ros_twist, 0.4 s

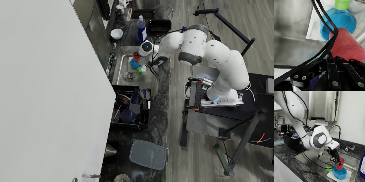R 664 -261 160, 32 -44 -84, 89 45 9, 7. Camera 352 660 1324, 19 -42 -88, -97 -24 -10

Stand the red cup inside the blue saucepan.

twist: {linear: {x: -0.001, y: -0.005, z: -0.075}, angular: {x: 0.00, y: 0.00, z: 0.00}}
gripper: {position: 0.000}
